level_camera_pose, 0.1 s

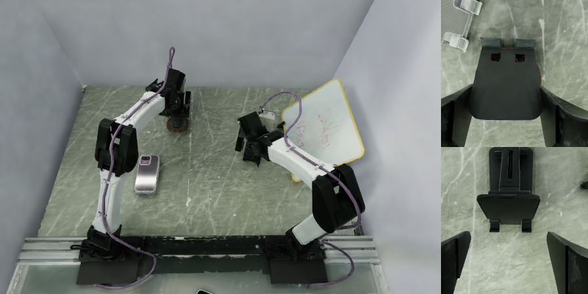R 164 846 513, 16 77 62, 97 0 -25, 86. L -144 875 688, 5 83 55, 100 -1 -7, 68. Camera 954, 3 85 52, 100 -4 0
R541712378516577562597500475086 L464719422505583555600499493068

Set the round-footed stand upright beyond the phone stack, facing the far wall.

R541712378516577562597500475087 L464717422505582556600499493051
